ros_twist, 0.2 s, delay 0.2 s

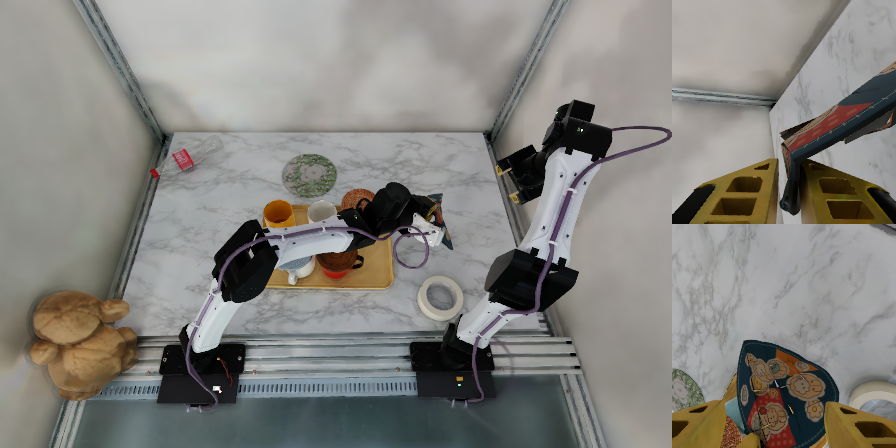R 315 -410 292, 38 6 -92, -82 -44 -36, 50. L 314 -259 193, 44 -82 -36, -41 17 -90, 9. Camera -189 -13 951, 52 -1 -85, -1 -100 0

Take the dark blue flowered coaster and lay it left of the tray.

right_twist: {linear: {x: 0.001, y: 0.002, z: 0.001}, angular: {x: 0.00, y: 0.00, z: 0.00}}
right_gripper: {position: 0.050}
left_twist: {linear: {x: 0.001, y: -0.002, z: -0.022}, angular: {x: 0.04, y: 0.05, z: 0.00}}
left_gripper: {position: 0.000}
